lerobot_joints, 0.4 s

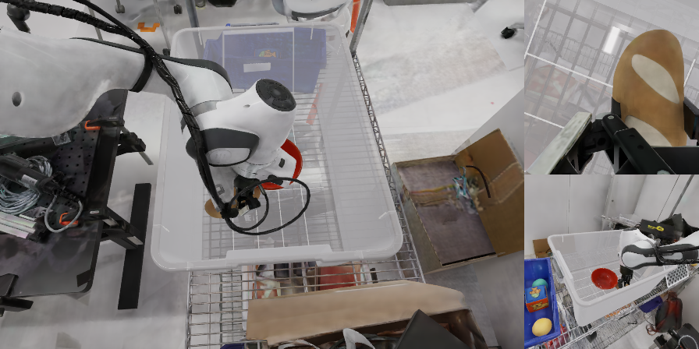R joints -27 64 32 -74 -40 112 -10, 655 -78 36, -27 -11 -96, -41 91 1, 56. Camera 719 -352 708, 1 45 -89, 100 -3 0
{"j1.pos": -26.5, "j2.pos": 64.3, "j3.pos": 31.7, "j4.pos": -73.8, "j5.pos": -39.6, "j6.pos": 111.7, "j7.pos": -10.1, "grip.pos": 63}

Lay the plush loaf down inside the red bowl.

{"j1.pos": -27.5, "j2.pos": 62.3, "j3.pos": 32.6, "j4.pos": -75.3, "j5.pos": -39.0, "j6.pos": 111.2, "j7.pos": -10.2, "grip.pos": 17}
